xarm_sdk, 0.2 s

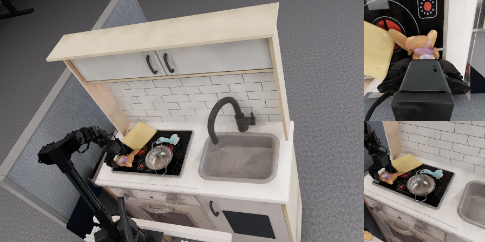R 280 182 30, -1 0 -100, -100 5 1, 51. Camera -195 -506 853, 56 42 -71, 27 -91 -33
arm.set_servo_cartesian([280.1, 182.1, 30.5, 179.3, 0.2, -92.9])
arm.set_gripper_position(850)

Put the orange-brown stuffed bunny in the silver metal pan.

arm.set_servo_cartesian([279.1, 184.1, 18.3, 179.8, 0.5, -92.4])
